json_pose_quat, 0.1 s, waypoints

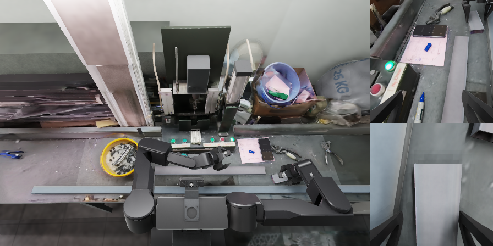R 219 -560 22, -6 24 -97, 97 23 -1, 68. L 298 -205 164, 29 -78 -55, -96 -25 -15, 72. Camera -89 24 1266, 48 0 -88, -1 -100 0
{"right": {"position": [0.219, -0.560, 0.022], "rotation": [0.099, -0.617, -0.777, -0.074], "gripper": 0.068}, "left": {"position": [0.298, -0.205, 0.164], "rotation": [0.232, 0.676, -0.566, 0.411], "gripper": 0.072}}

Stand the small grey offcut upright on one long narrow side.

{"right": {"position": [0.223, -0.556, 0.017], "rotation": [0.101, -0.618, -0.775, -0.080], "gripper": 0.065}, "left": {"position": [0.298, -0.204, 0.164], "rotation": [0.231, 0.675, -0.569, 0.409], "gripper": 0.074}}
